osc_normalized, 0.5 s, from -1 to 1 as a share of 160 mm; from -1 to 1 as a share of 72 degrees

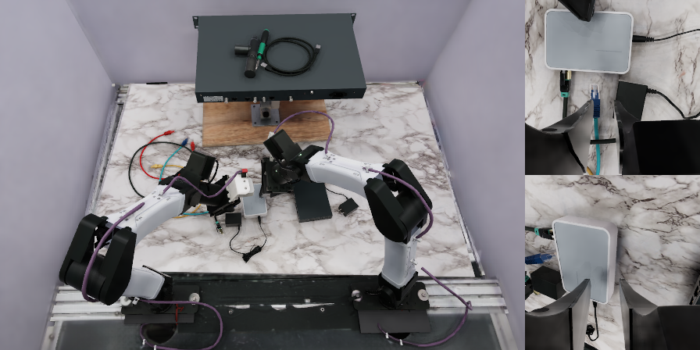R 296 15 54, 26 40 -88, 16 -91 -37, 30. L 251 121 66, 19 -65 -73, -98 -21 -7, 23. Camera -156 40 965, 49 -1 -87, -2 -100 0

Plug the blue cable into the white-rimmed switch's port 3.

[-0.001, -0.002, -0.007, -0.001, 0.001, 0.002, 0.35, -0.008, -0.007, 0.000, 0.000, -0.004, -0.004, 0.50]
